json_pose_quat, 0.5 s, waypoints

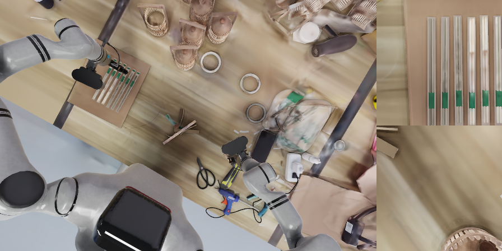R 245 -254 51, 0 0 -100, 82 -57 0, 31. L 312 368 121, 0 0 -100, -1 100 0, 65. Camera 295 20 961, -5 -3 -100, 50 -86 0
{"right": {"position": [0.245, -0.254, 0.051], "rotation": [0.002, -0.887, -0.461, 0.000], "gripper": 0.031}, "left": {"position": [0.312, 0.368, 0.121], "rotation": [0.000, -0.004, 1.000, 0.002], "gripper": 0.065}}

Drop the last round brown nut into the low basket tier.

{"right": {"position": [0.245, -0.254, 0.094], "gripper": 0.037}, "left": {"position": [0.312, 0.369, 0.121]}}
